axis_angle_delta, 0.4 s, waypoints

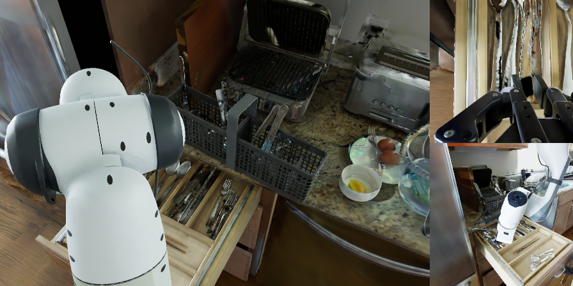R 495 314 -60, 43 -16 -89, -24 -97 6, 20. Camera -51 -112 866, 63 17 -75, 27 -96 0

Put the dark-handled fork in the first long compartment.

position: 0.7 -0.1 -1.6; rotation: -0.20 -0.98 0.01 3.6; gripper: 0.0
